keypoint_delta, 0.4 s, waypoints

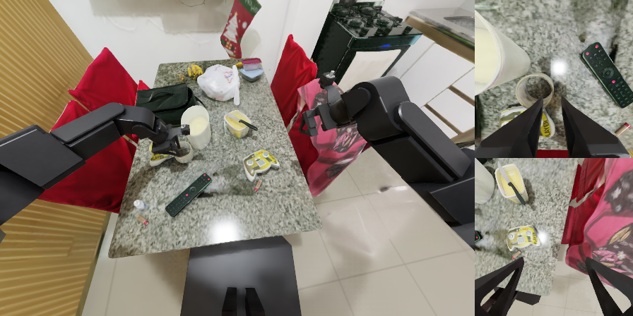R 241 342 322, -13 91 39, 95 -1 33, 99. L -232 486 325, 26 97 5, 16 1 -99, 29. Base. Camera 581, 0 86 52, 100 0 0

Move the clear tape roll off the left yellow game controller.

R500500500500500500500500500 L498550500501499495500500504 B500500500
